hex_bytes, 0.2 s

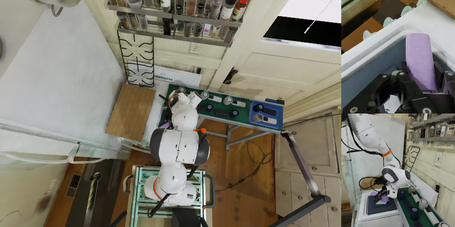R -45 1090 261, -60 69 -40, -57 -1 82, 39. Camera 1152, -1 95 31, 100 1 0

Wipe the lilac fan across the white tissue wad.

7C68587BA7FC84A806FEB
